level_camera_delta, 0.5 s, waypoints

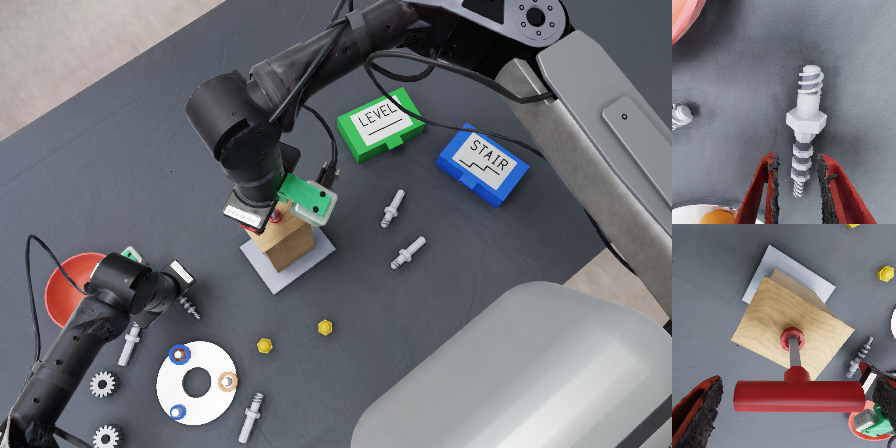R -89 630 213, 1 100 0, -39 1 -92, 78. L -280 873 117, -6 100 7, 70 -1 72, 25. Camera 919, 0 96 28, 100 0 0

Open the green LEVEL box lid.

R501469498499500500501 L500500500500500500501
